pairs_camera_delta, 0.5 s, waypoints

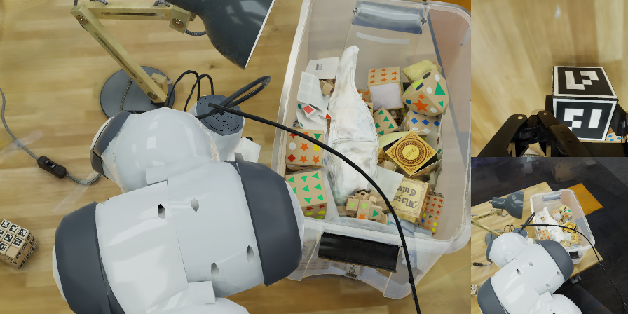R -110 86 1310, -26 42 87, -18 86 -47, 58. Camera 1237, 0 -49 -87

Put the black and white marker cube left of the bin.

position x=-1 y=-1 z=+13 rotation rx=+0.7 ry=+0.5 rz=+0.2 grip=-40
